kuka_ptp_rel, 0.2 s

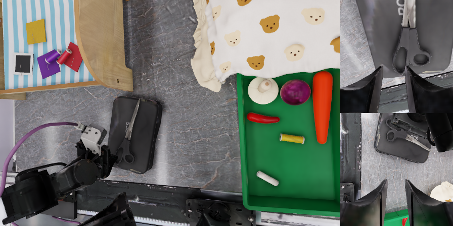R joints 66 53 69 -67 -2 -37, 100 -117 262, 22 61 -76, 92 12 37, 29. L joints -64 94 67 -47 -18 -45, 166 22 94, 38 -11 -92, -28 -96 0, 34. Camera 301 -349 675, -1 29 -96, 1 -96 -29

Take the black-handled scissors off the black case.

R: GRIP(28.6)
L: PTP_REL {A1 0.14, A2 0.11, A3 0.00, A4 0.07, A5 0.06, A6 0.26}
L: GRIP(35.1)
